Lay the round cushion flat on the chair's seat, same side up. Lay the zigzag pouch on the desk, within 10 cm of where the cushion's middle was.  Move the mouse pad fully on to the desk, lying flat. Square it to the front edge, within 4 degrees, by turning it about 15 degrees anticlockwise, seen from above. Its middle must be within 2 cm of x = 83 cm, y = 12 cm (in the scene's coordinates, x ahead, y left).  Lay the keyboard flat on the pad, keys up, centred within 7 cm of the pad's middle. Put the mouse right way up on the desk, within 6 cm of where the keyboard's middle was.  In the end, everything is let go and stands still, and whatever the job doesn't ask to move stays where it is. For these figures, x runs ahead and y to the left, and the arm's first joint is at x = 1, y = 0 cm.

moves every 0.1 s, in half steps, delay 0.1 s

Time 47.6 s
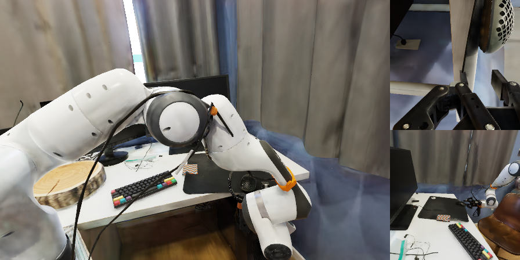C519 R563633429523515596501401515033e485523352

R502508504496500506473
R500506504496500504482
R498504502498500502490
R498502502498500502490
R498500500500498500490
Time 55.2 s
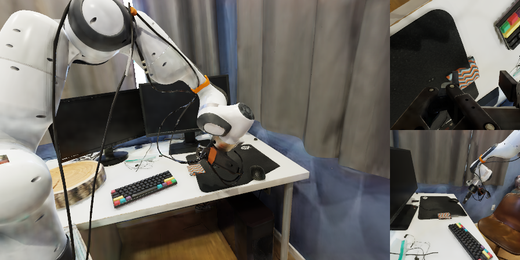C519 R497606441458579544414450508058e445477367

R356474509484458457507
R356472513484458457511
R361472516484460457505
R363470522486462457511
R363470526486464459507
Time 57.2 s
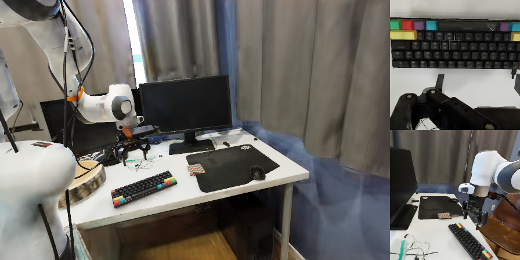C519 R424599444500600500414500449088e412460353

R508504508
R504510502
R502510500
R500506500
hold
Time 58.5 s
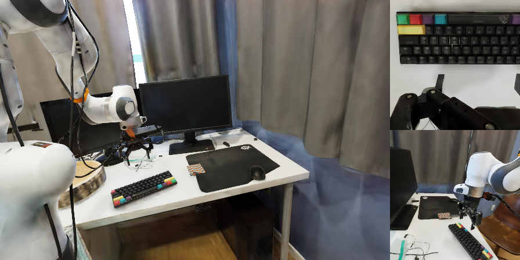C519 R426603450501600500414501450088e413463360

R506624586
R497608562
R492586540500502506500
R489568527502500508500
R489556519502500508500
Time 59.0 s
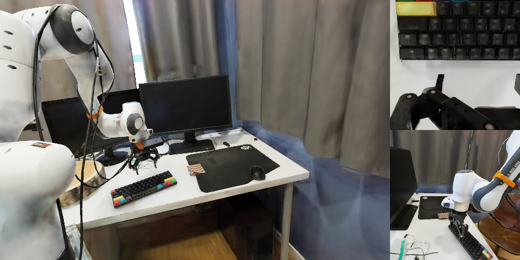C519 R429622460503600498413502450088e413475379

R489552515504500508500
R489552513504500506500
R488550507504500506500
R488546503502500506500
R488532503502500506500
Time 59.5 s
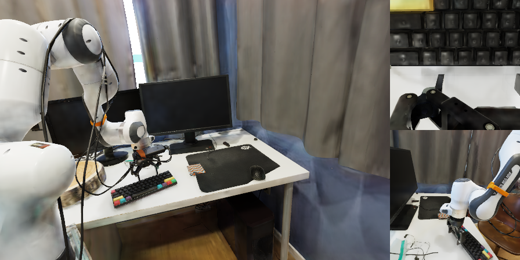C519 R429631461503600499413502450088e414480385

R488520505502500506500
R488510509504500506500
R488504509504500506500
R488502507504500508500
R488502505502500508500
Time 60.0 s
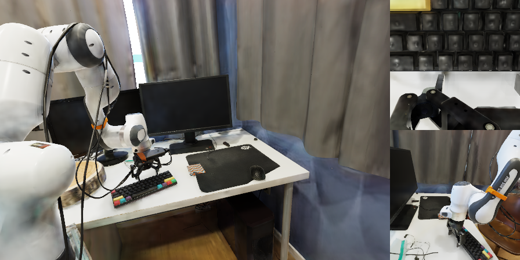C519 R429634461503600499413502450088e414482387

R490504502502498506500
R496502502
hold
hold
hold
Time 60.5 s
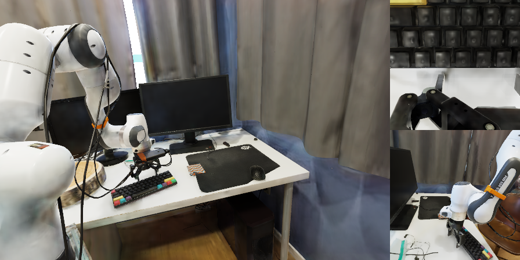C519 R427634462500600500413500450088e415482387

hold
hold
R511496483500508500500
R525492467500516500500
R538492450500526500500
R547490436500534498500
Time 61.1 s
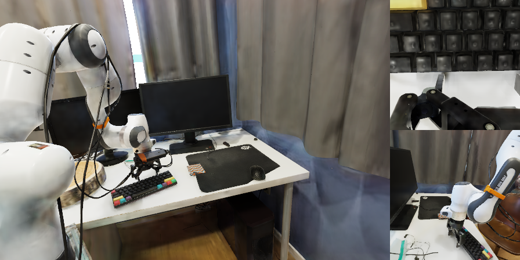C519 R429635461499600500412499453088e415482386

R549486428500542498500
R550484414498546498500
R548484404496540498500
R541482398496530498500
R535482396496520498500
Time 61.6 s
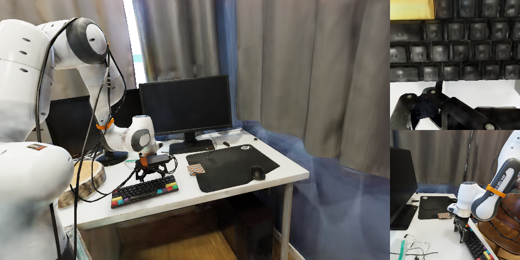C519 R437635452499600501404500471088e418480384

R529484395496512498500
R525488397496508498500
R523490401496504500500
R516490421
R509488440
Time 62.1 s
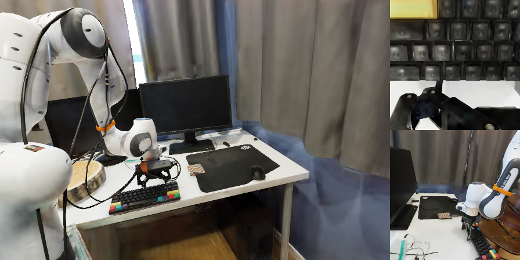C519 R443635440500600501402500478088e420476380

R502488456
R496488464
R497490468
R497490468
R497490472
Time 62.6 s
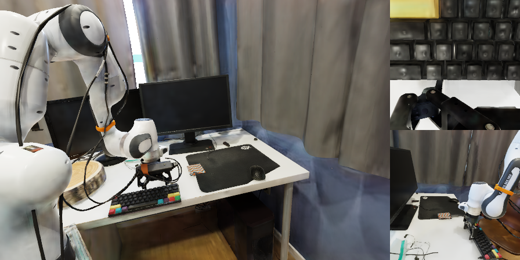C519 R444635437500600501402500478088e421475378

R497492478
R499494484
R500496490
R502498494
R502500496
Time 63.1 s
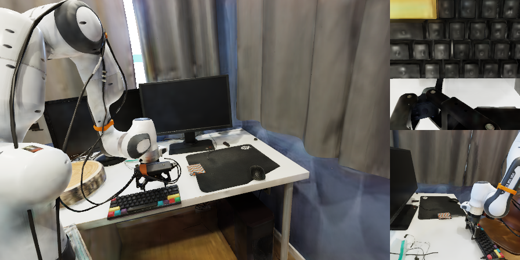C519 R443634434500600501402500478088e421474376

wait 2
R500478504
R499458512
R499416512500502500500
R499380514
R498378490513518515500
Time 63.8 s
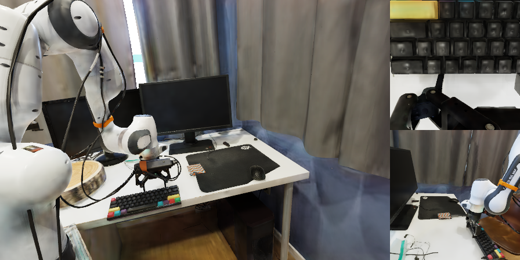C519 R443629434498600498403498477088e420471372

R493390468523534529500
R490426446532544543493
R493454434534548548493
R497472432536550550490
R499480436536552550500
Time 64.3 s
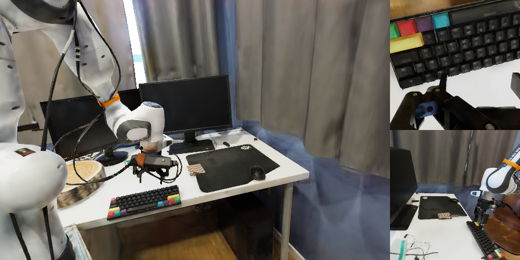C519 R442615424476596513403477498081e420462355

R503480442538554550494
R506478446536554548500
R512478445536554548494
R515480443534554548500
R519482441534556548493
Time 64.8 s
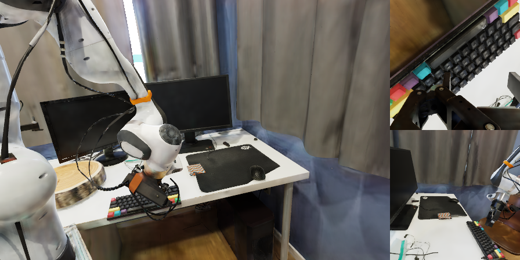C519 R439612409453577544421441518073e425460346

R521486437532556551500
R523504441530558551494
R525522443528556551500
R526556457524556553500
R526586465523554555500
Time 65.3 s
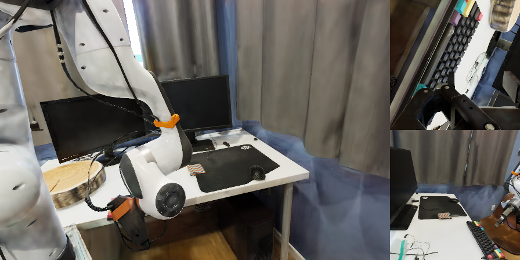C519 R439606398452544576454414522065e437464344

R523622483520550553500
R522650493520546553500
R516650501514534543500
R506640506512524536500
R502608506505512524500
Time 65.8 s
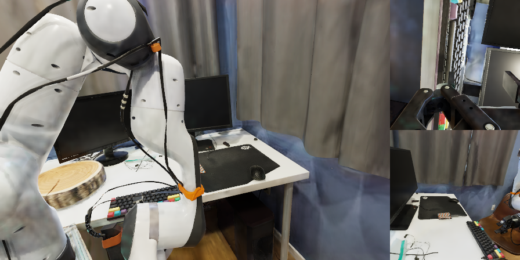C519 R441618395470517594489402514065e466487353

R504576506501504514500
R508552506496500506500
R510536506494498504500
R510530506494498502500
R506528504494498502500
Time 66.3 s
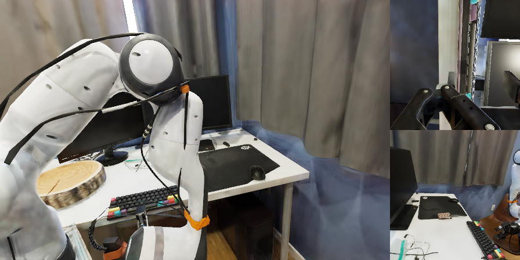C519 R441626396473512595495401511065e476502355

R502528502494498504500
R498526500492498504500
R498520498494500504500
R498512498
R500504498
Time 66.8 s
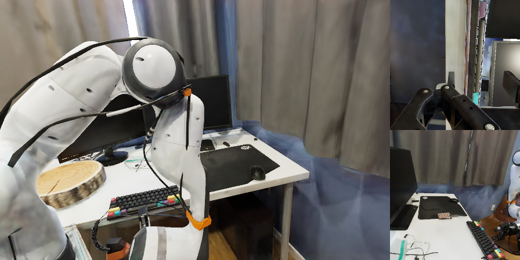C519 R441629396472514595496401513065e477504356

hold
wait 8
R497498514
R491498528
R488500541
R484500547
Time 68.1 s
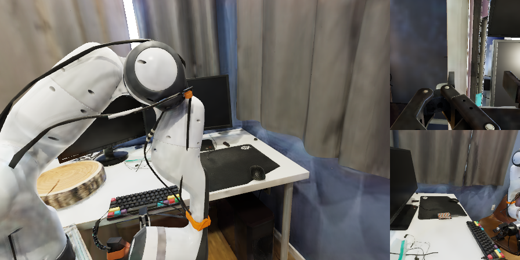C519 R441630398473513595497401513065e477504356

R482500547
R482500547
R482502543
R480502539
R483502525
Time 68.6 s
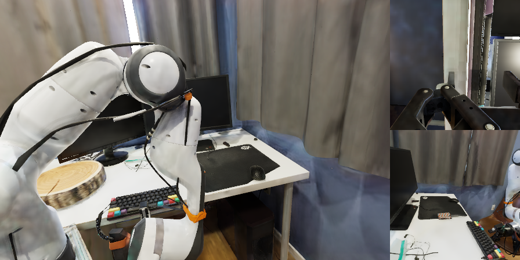C519 R439630407474513596497401512065e476504359

R487502515
R492500504498496500460
R494500502498496500460
R496500500498496500460
R496500500498496500460
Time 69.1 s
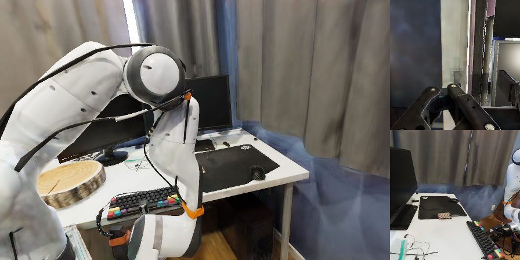C519 R438630409473513596497401512048e475504360

R494500500498496500460
R496500500498498500467
R496500500498498500470
R496500500500498500470
R496500500500500500470
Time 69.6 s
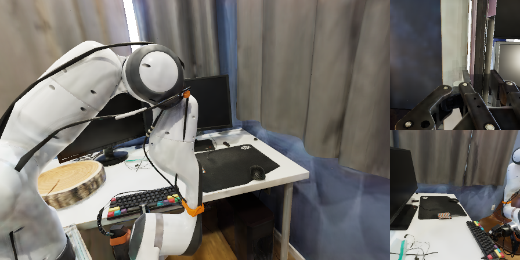C519 R438630409472514595497401513031e474503361

R496500500
R496500500
R496500500
R496500500
R496500500
R496500500
R496500498
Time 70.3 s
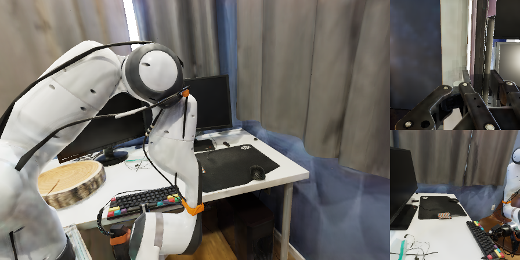C519 R438630409472514595497401514031e474503361

hold
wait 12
R502474500498498498490
R506446500
R512408503494498498490
R522372507494498498490
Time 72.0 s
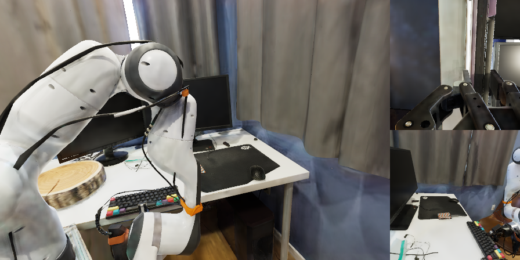C519 R437629409472514595497401514030e472500361

R551354526492500498472
R576346545492500498473
R609368573492500496473
R635392596492500496473
R651418611490502498490
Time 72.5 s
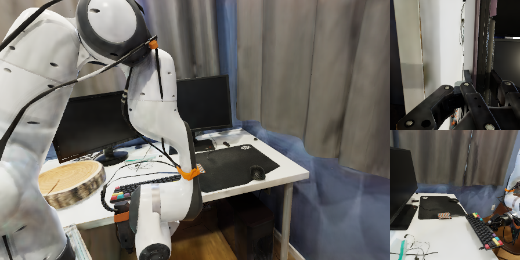C519 R445613414471520594495402520028e460481356

R660438621492502500490
R664450627492502500490
R666458629492504500490
R670462628494504502490
R670464630494504502490
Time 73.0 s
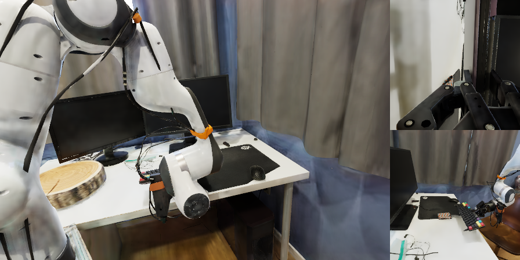C519 R470606432471528591492404527028e452475357

R672468630494504502490
R672472628492502502490
R672472628492502502490
R672470628492500502490
R674468628492500502490
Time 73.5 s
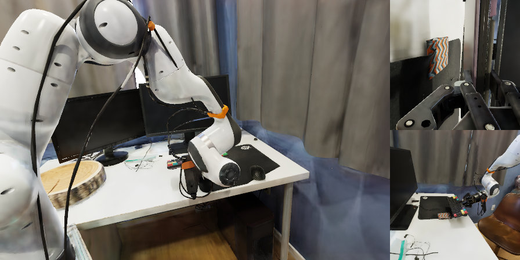C519 R497604452473534590491406533028e456482363

R676468628492500500490
R678466628492500500490
R680466630492500500490
R676472624492502500490
R672480618494502500490
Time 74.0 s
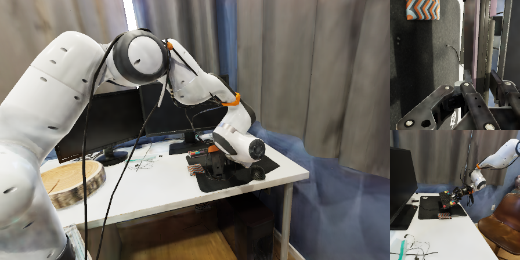C519 R523603472472540588490408539028e464497371

R638508594
R611532573496502500490
R578552548
R557560531
R547548522
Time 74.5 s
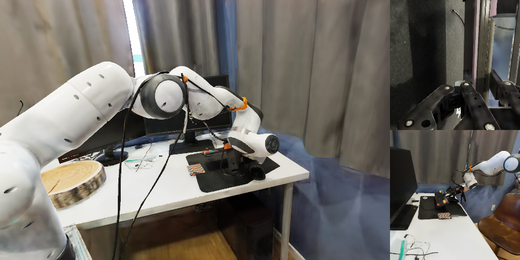C519 R538612484472543586490410542028e470518376

R545530518
R545506518
R547490518504504500490
R545484514504506500490
R541484510502506500490
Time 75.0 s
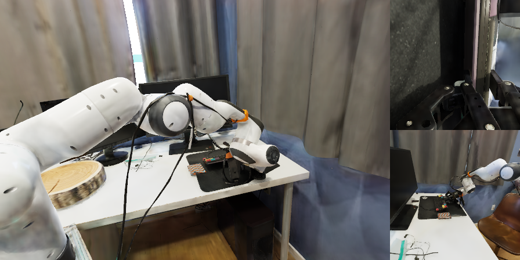C519 R539622486471543585489410542028e472529377

R538484506502506500490
R538484506502506500490
R538484504502506500522
R536484504502506500522
R536484504502506500522
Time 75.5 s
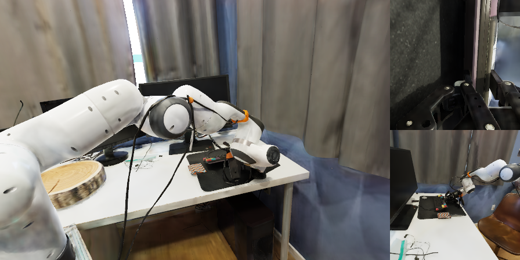C519 R540622486471543586489410541031e472530377

R528482503500504500514
R518482505500502500505
R508484506
R500490506
R494496504
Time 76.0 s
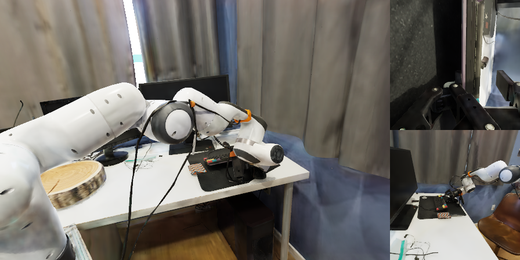C519 R544620486473542587491409541049e473533376

R494502500
R492504498
R492502498
R492502498
R492510500490500498500
R492516502482500497500
R492520502474500495506
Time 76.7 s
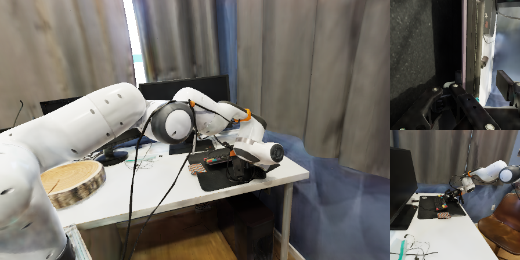C519 R545621487474544586490410543049e473533377

R492518502470498493506
R492514500468498491510
R496512496466498492505
R499504484474498493505
R503500472480500497500
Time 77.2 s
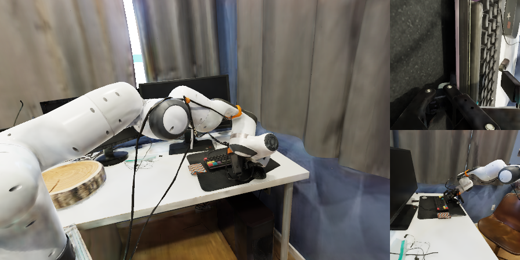C519 R544625487476559577487419557060e470532380

R506496460488500499500
R508494452492500500500
R506492456494500500500
R500490466
R497488474
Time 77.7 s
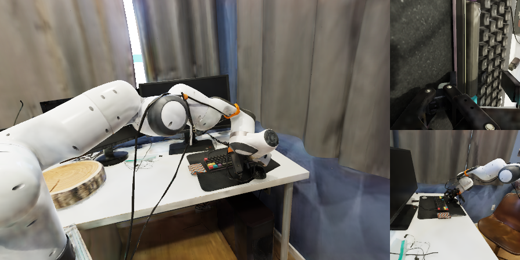C519 R545626484477563574486423562061e470530380

R493492476
R493496478
R493498478
R493498480
R491498484
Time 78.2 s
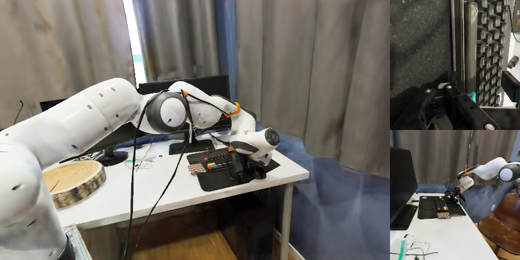C519 R546625482477563574487423562061e470528380

R492498490
R492500496
R494502502
R498502504
R500502504
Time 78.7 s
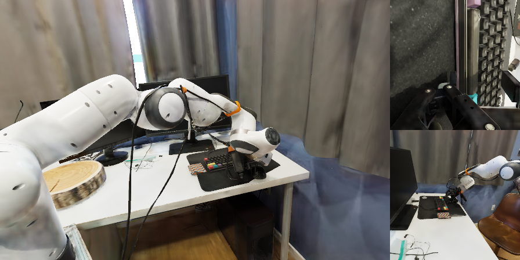C519 R545625480476564573486423563061e469526380

R502502502
R504502502
R504502502
R504502502
R504502502
R504502502
R504500502
R506478494
R509456484
R509414484
R503380482
R461368478498496500500
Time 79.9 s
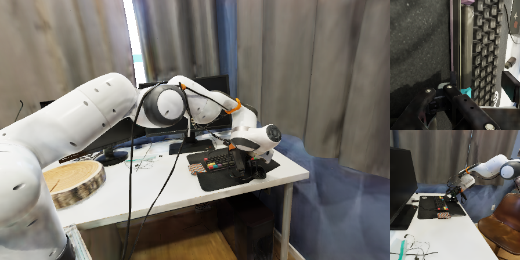C519 R547619480477564573484423562061e469522380

R419372474494492500500
R366408466492486500493
R328440462490482498493
R306466457490480496490
R302478453488480495500
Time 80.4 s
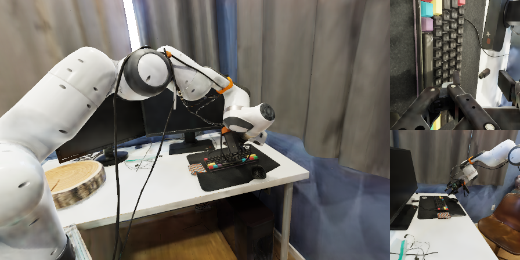C519 R533601478472565571479424561053e461502378

R302480451488480493493
R305476449490480490500
R309472449491480488493
R313470448491480488500
R315470448491480488492
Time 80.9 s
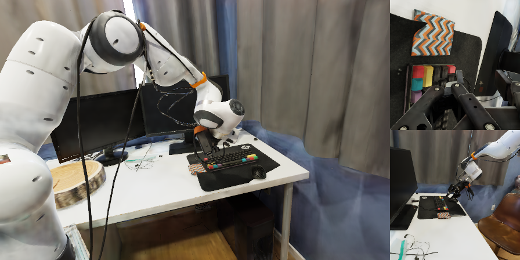C519 R500598474464569563469428562044e447483374

R318468450491480486495
R320468450491480486492
R324468452491480486500
R326470452491478486493
R330470452493478486495
